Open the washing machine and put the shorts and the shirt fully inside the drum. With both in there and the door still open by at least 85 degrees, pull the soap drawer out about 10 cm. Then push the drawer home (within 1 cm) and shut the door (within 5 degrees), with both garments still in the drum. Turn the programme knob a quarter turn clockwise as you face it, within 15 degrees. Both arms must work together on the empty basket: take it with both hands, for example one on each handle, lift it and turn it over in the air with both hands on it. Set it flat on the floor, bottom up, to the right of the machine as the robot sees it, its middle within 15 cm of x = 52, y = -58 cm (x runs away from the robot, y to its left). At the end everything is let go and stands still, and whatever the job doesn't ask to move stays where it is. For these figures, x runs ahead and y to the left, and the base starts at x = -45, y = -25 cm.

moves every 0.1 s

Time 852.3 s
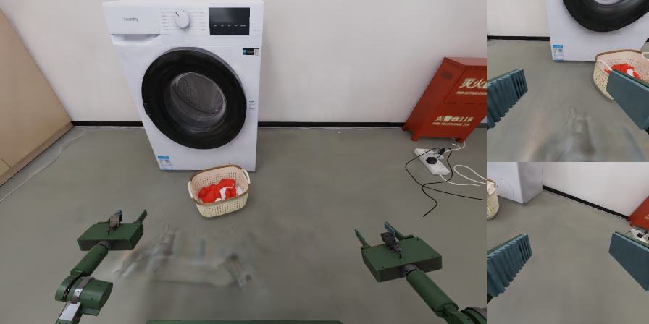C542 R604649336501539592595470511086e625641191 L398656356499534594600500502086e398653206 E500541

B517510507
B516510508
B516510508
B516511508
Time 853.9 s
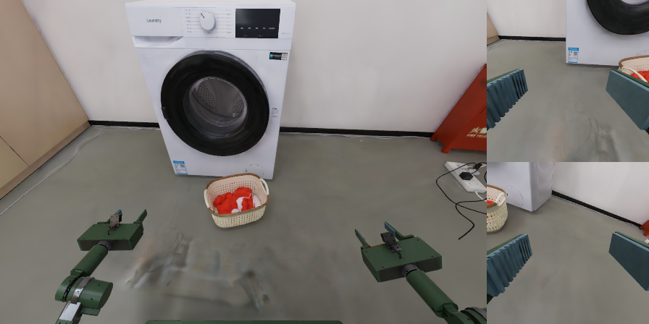C541 R605647337502539592595470511086e625639191 L399653358499534594600500501086e398651209 E500541

B516511508
B516511508
B516511507
B516510508
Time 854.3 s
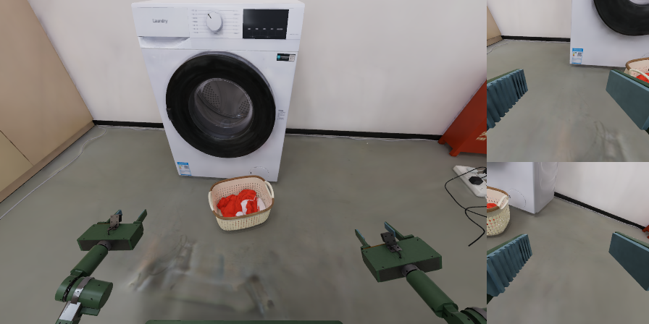C541 R601648338503539592595470510086e620640192 L395654361500534594600500500086e393652211 E500541

B517510508
B517510508
B517510508
B517510507
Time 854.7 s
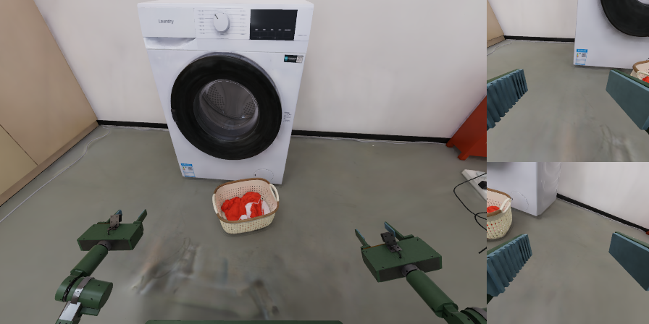C541 R603649336502539592595470511086e623642191 L397656357499534594600500501086e397654208 E500541

B516510507
B516510508
B516511508
B516511508
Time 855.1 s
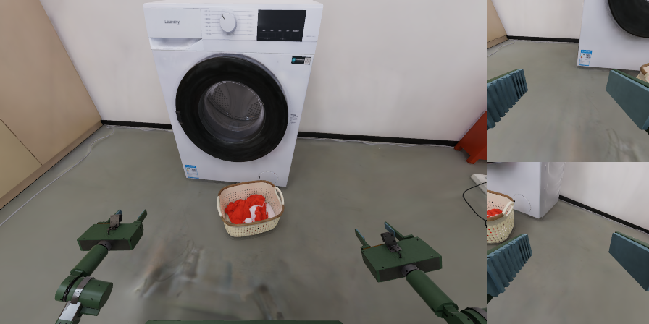C542 R602652331502539592595470510086e622644185 L397658353500534594600500501086e396656203 E500541

B517511508
B517510507
B517510507
B517510508
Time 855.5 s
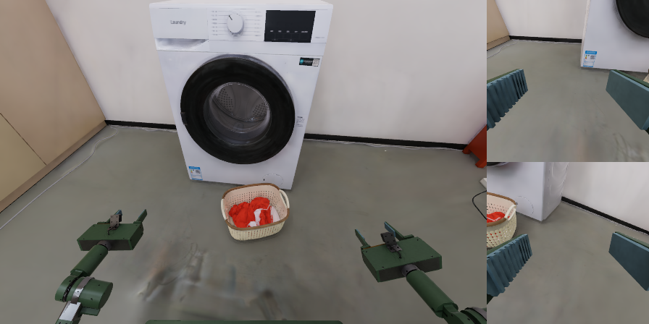C541 R602647335503539592595470509086e620640189 L396654359500534594600500500086e394652210 E500541

B516510508
B516510508
B516510508
B516510508
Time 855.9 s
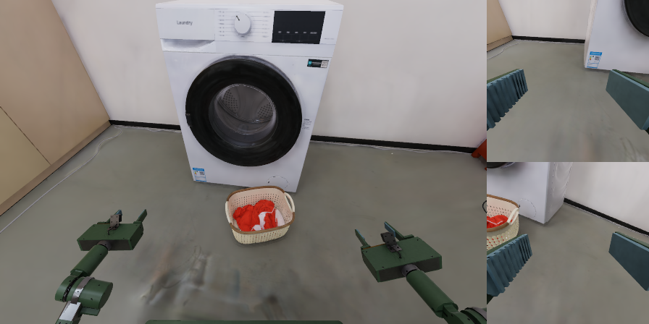C542 R604649339500539592594470513086e628641194 L397656355497534594600500503086e400653206 E500541

B517511508
B517511507
B517511507
B517510507
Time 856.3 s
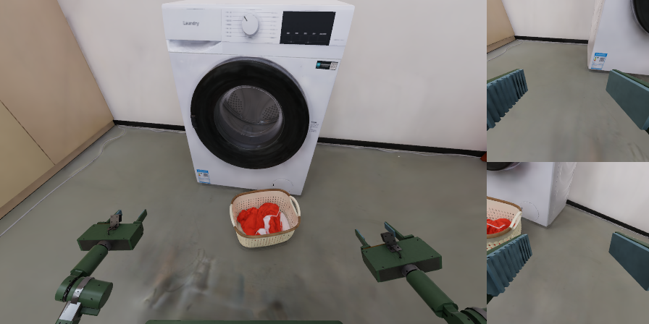C541 R603642339502539592595470511086e624634193 L397649360499534594600500501086e397647210 E500541

B517510508
B516510508
B516510508
B516510508
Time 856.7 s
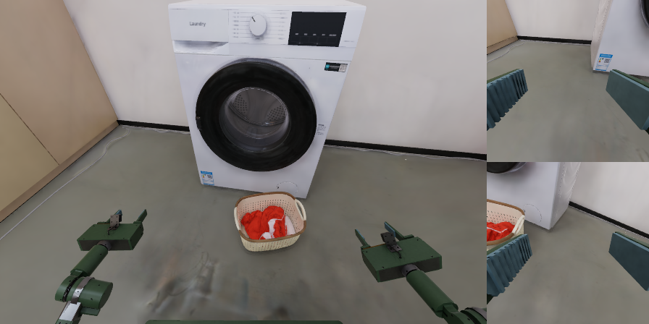C542 R599650336502539592595470511086e620643191 L394657357499534594600500501086e393655208 E500541

B517510508
B517510508
B517510508
B517511507
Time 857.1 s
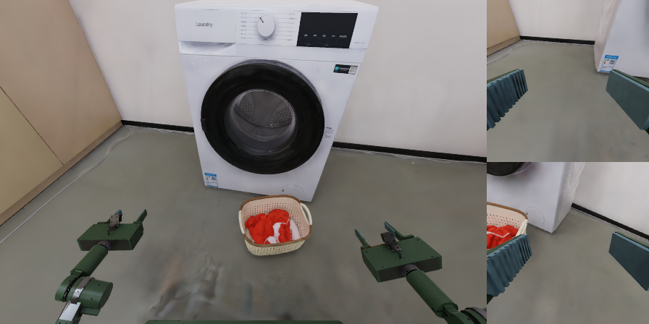C541 R604647337502539592595470511086e625640192 L398654358499534594600500501086e398652208 E500541

B516511507
B516511507
B516510508
B517510508
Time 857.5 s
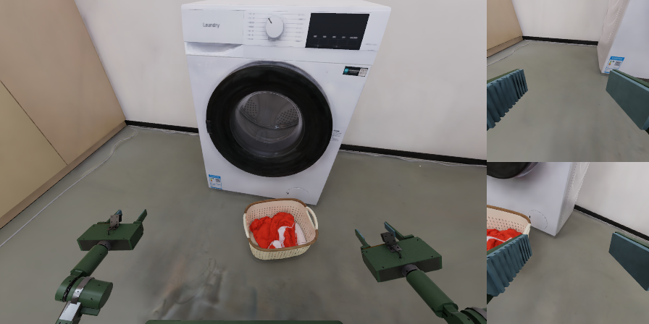C541 R606643339502539592595470511086e627636194 L400650359499534594600500501086e400648210 E500541

B517510508
B517510508
B517510508
B516510508
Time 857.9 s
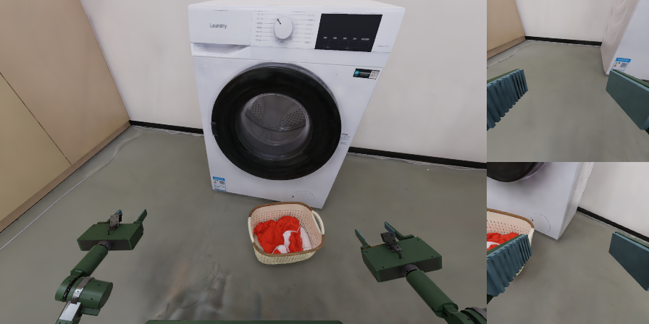C541 R601649336502539592595470511086e622641191 L395656357499534594600500501086e395654208 E500541

B516510507
B516510508
B517510508
B517510508
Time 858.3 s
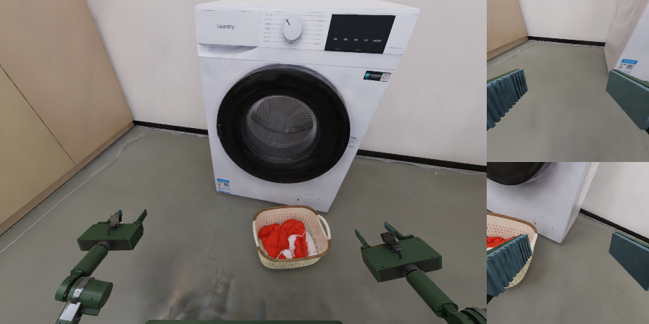C541 R604649336502539592595470511086e625641190 L398656356499534594600500501086e398653207 E500541

B517510508
B517510507
B517510507
B516510508
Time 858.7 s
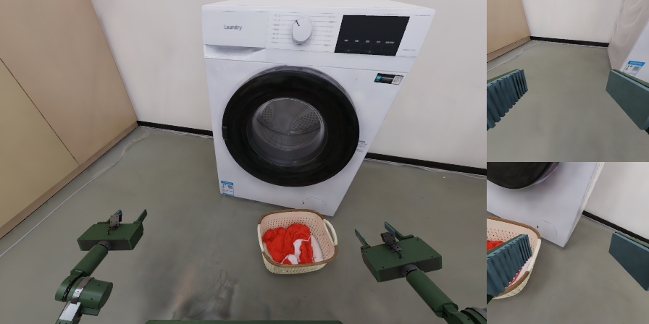C541 R602648336502539592595470511086e622641190 L396655357499534594600500501086e395653208 E500541

B516511508
B516511508
B512508505
B508505503
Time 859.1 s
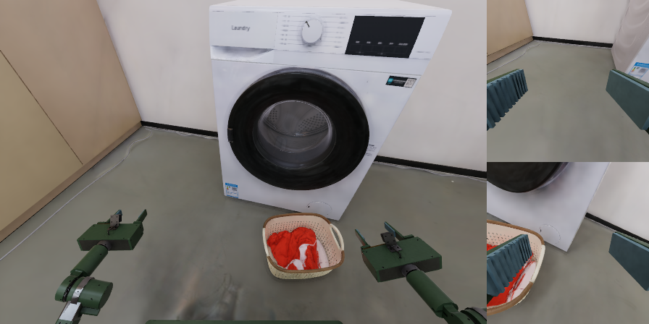C542 R602648336502539592595470510086e622641190 L396655358499534594600500501086e395653209 E500541

B505502502
hold
hold
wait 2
R500494501500498501500 L503500502500502500500
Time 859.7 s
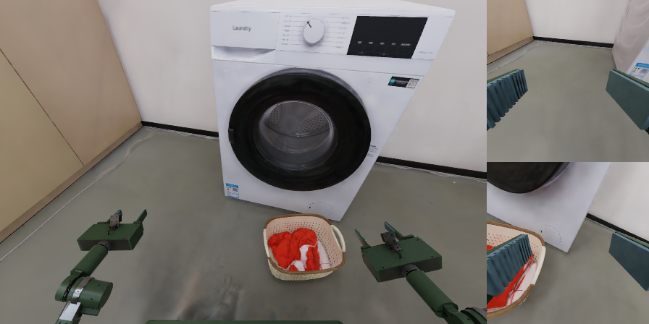C542 R602648336502539592595470511086e624640191 L396655358500534594600500500086e394653209 E500541

R500488503500497502500 L506499504501504499500
R501477507501494503500 L512497507502509498492
R501467510502490504500 L517497509502513498492
R501455513503487506500 L523496513503516498487
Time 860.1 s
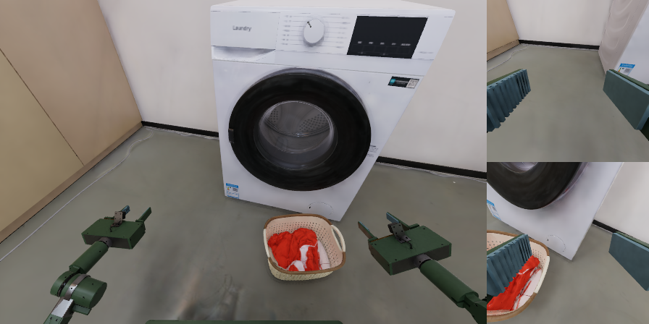C542 R601637339488537592595476522086e641634198 L403654361516531594599497485076e379650213 E500541

R501447515502485507500 L527494516504519497489
R502443516502484507500 L528494516505520497487
R502441516503483507500 L528494516505521497489
R503441516503483507500 L528494517504521497486
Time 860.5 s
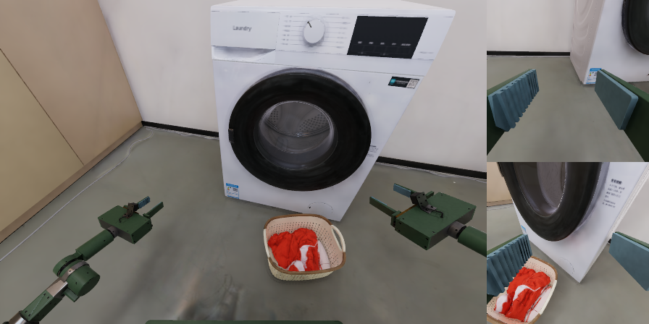C542 R601612346461530587589486544086e670613213 L416652368546523586589494455058e351640229 E500541

R502442516503484508500 L527494517504521497488
R502442516503485508500 L528493517505521497486
R503441516502485508500 L526492518505520498489
R501441516502484508500 L526491518505520498486
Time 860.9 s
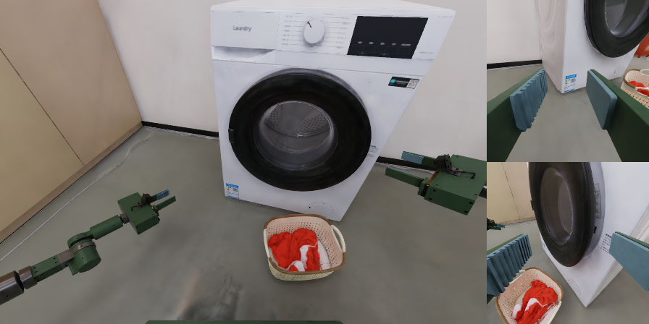C542 R602588352438522576576494564086e680599227 L430650374572515568569493428038e331620259 E500541

R500440516503483509500 L526490518505521497488
R500444514503485508500 L526489519506521497486
R500450512503488507500 L527488520506520497489
R501463509503491505500 L529490518505521497486e532496550
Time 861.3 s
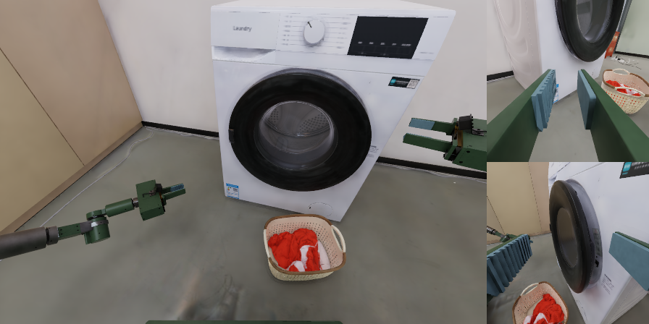C542 R602566358422512562562499578086e676607248 L441648382590508543543494410019e334605288 E500541

R499473506502493504500 L531490517506521496488e541508544
R499487503501496502500 L528493514506519497490
R500496501 L525493512504517497493
L519494510503512498495
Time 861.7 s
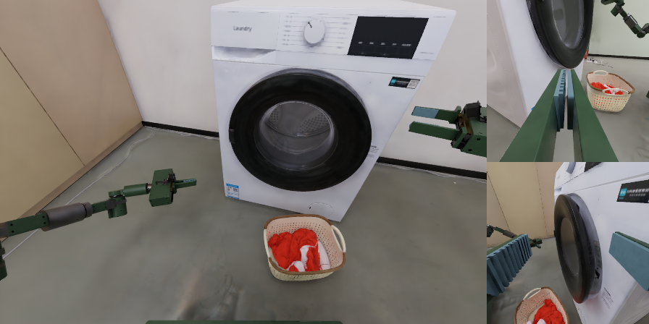C541 R602561359419509558558499581086e674608255 L452645387598501518518499402001e352608304 E500541

L515495507502509499500
L508498503501505499500e519508508
L503499501e507508499
hold
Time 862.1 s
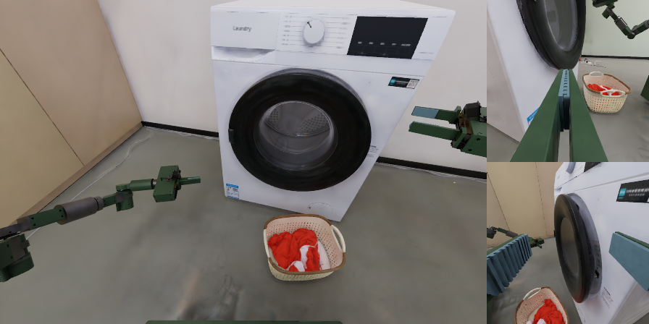C541 R602561359419509558558499581086e674608255 L455644389599500512512501401000e359610308 E500541

hold
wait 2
R495499505
R489499510
R480497519
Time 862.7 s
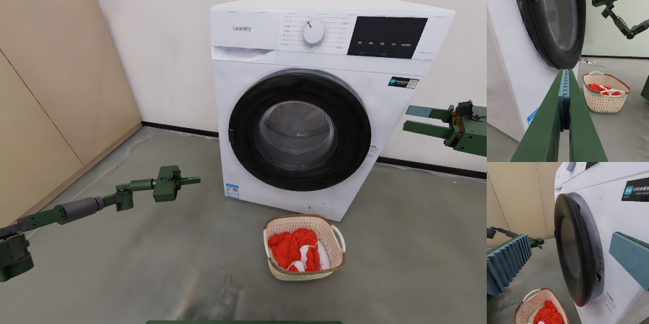C541 R599561362419509558558499582086e672609260 L454645389599500512512501401000e359610308 E500541

R472495527
R468494529500499500500
R467493529
R468495523
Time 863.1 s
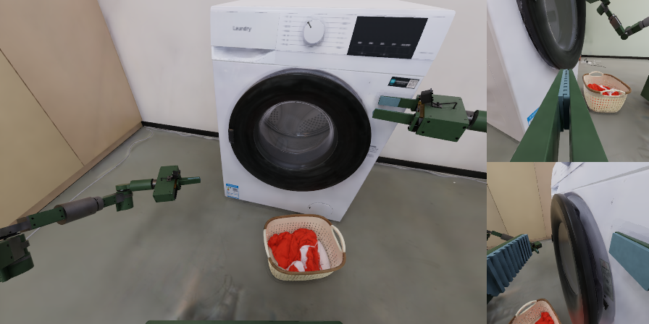C541 R586560375418509557557500582086e665610276 L454645389599500512512501401000e359610308 E500541

R469496517
R472498512
R474499509
R479499505
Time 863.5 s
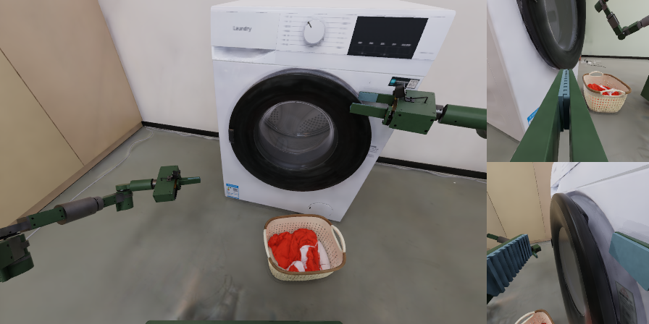C541 R574559380418509557557500582086e659611284 L454645389599500512512501401000e359610308 E500541

R484499502
R490499497499499500500
R494500493e494504503
R496500488500499500500e496506499
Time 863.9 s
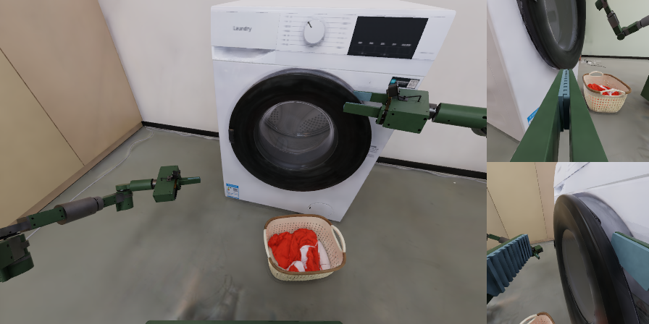C541 R570558378418509556557500582086e657612286 L454645389599500512512501401000e359610308 E500541

R495500484500498500500
R492501476499497499500
R488500469499496498500
R483500462499495498500
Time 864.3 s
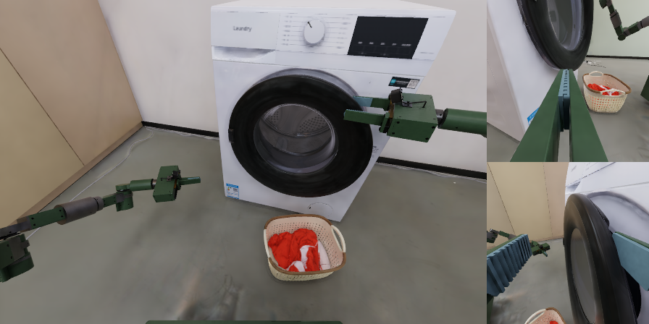C541 R565558367415511552552499585086e658613284 L454645389599500512512501401000e359610308 E500541

R480500457499495499500
R476500454499494498500e500504496
R474500454499494498500e497503502
R468499454499494498500
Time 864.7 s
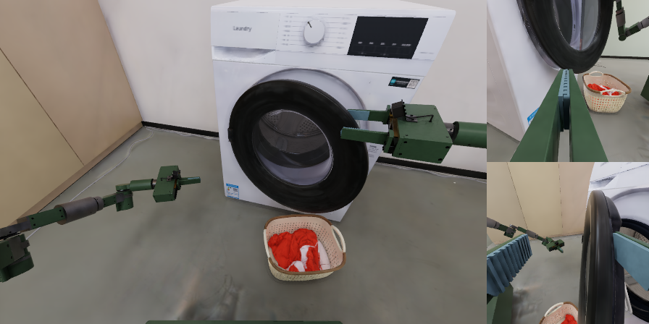C541 R554558347412514544545500589086e658613283 L454645389599500512512501401000e359610308 E500541

R463500454499493497500
R459500457499494498500
R456499459500495499500
R452499463501496499500e466500536
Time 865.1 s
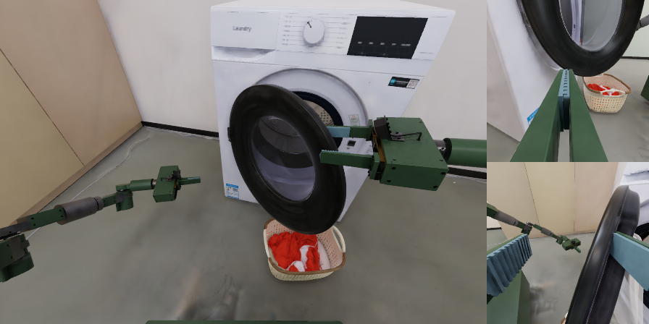C541 R536559329409517537538501593086e652611292 L454645389599500512512501401000e359610308 E500541

R450498467e453501543
R446498471500498500500
R444498475501497500500
R442497478501497500500e423501539
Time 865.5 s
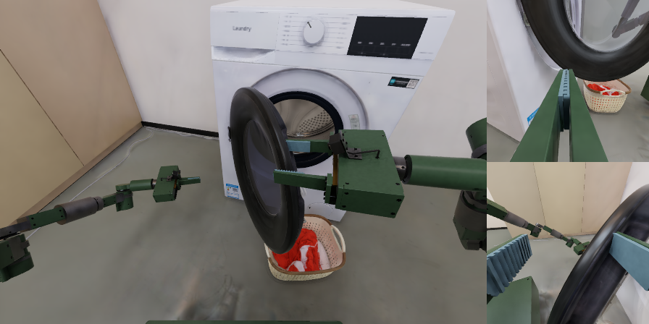C541 R512558317408518534535501594086e630609310 L454645389599500512512501401000e359610308 E500541

R442498482e411508531
R439498486
R438498489500498501500
R440499494e422512498
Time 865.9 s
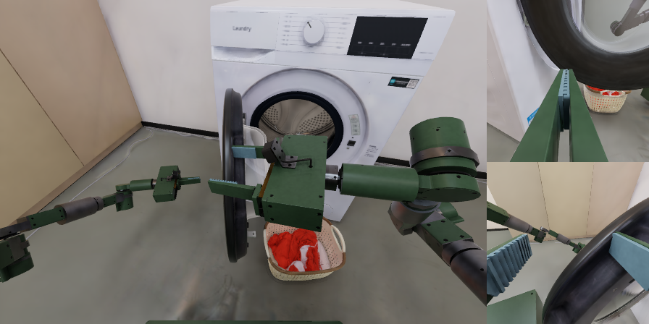C541 R490558313407518533533501594086e601610319 L454645389599500512512501401000e359610308 E500541

R441499499e421518488
R443499501
R447500505
R453500508e451510481
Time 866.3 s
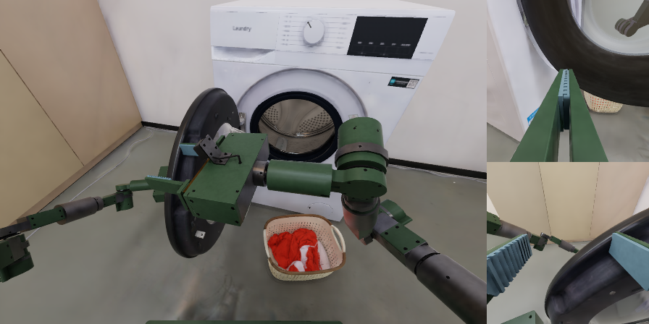C541 R463558315407517532533500594086e573614315 L454645389599500512512501401000e359610308 E500541

R458500510e453513477
R463500509
R468500509
R475500509e480500491
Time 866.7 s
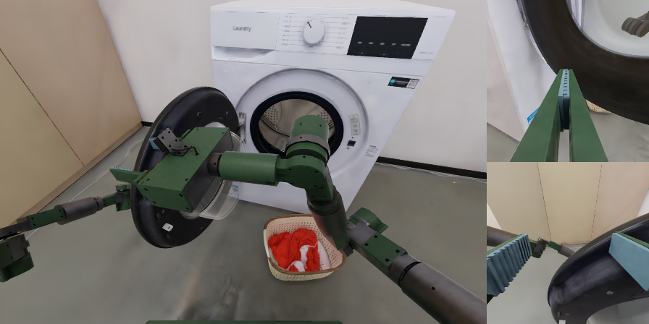C541 R448558320407517532533501594086e559616309 L454645389599500512512501401000e359610308 E500541

R481499507e481502490
R490499503
R498500500
R500500500
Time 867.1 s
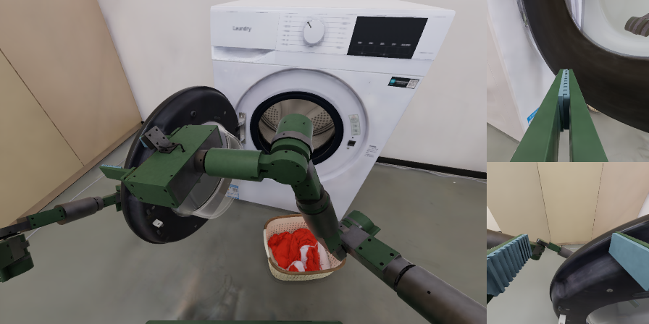C541 R444558321407518532533501595086e555616308 L454645389599500512512501401000e359610308 E500541

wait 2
R505503500500501499500
R511506499499502498500
R523513498498504496500
R532518498498506495500
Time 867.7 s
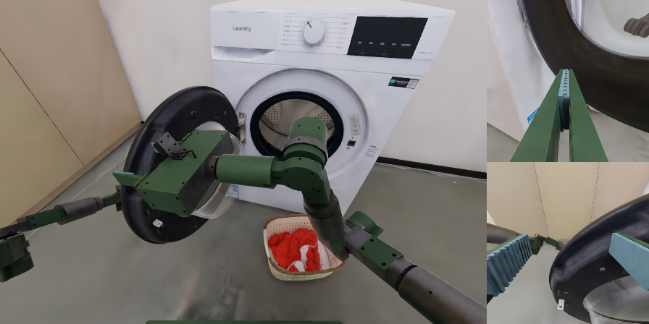C541 R451562320409522535537501593086e558618307 L454645389599500512512501401000e359610308 E500541

R542524498497509493500e509514493
R551529497496511492500e509515491
R553530496495511492500
R554531496495511492500
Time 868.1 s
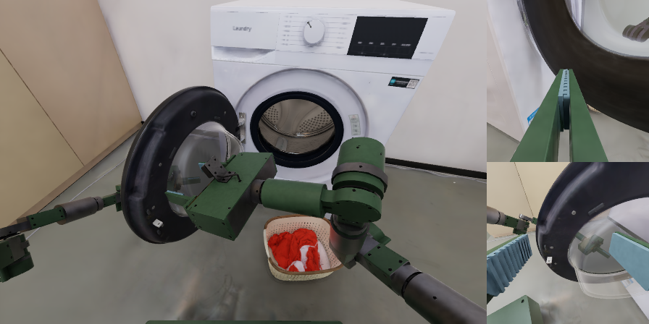C541 R470573319418534546549501587086e562622306 L454645389599500512512501401000e359610308 E500541

R553532498495511492500
R551534500494512492500
R548538503493512492500e515516489
R546541505492512492500e519520486
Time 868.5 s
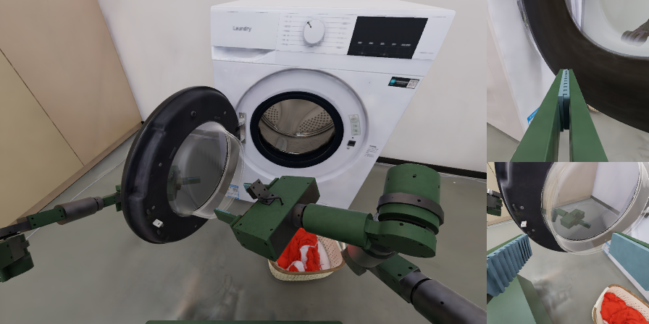C541 R495590318434549556565502576086e571628302 L454645389599500512512501401000e359610308 E500541

R543545508490513493500
R541547510489513494500
R541548511488513494500
R541549511488513494500
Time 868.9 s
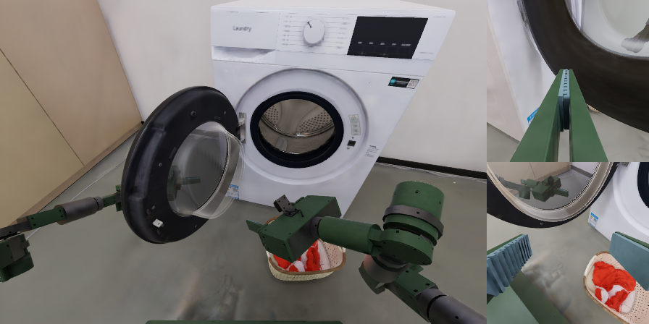C541 R513610323450564558579506561086e583637295 L454645389599500512512501401000e359610308 E500541

R540549510489513494500
R540549510489513494500
R541549511488513494500e537512479
R541549510488513494500e536510479
